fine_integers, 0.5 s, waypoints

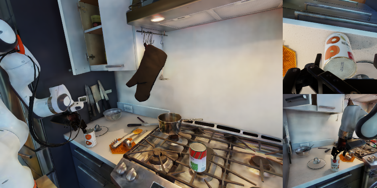R 378 288 136, 25 3 -97, -17 98 -1, 88. Camera -9 -575 573, 75 61 -25, 61 -79 -9
37787,28827,13561,-2528,28750,155,8768

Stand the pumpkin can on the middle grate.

39325,28352,12219,-2587,28686,332,8778
